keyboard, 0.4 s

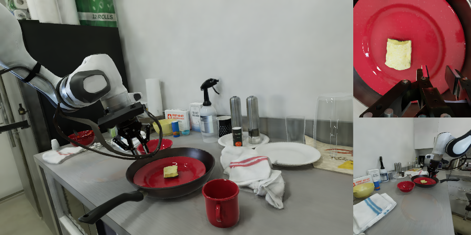R -156 255 672, 24 97 5, -96 24 -12, 26. Camera 373, -3 21 98, 99 14 0

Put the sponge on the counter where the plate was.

> d53 f7 w12 k1 j8 x1
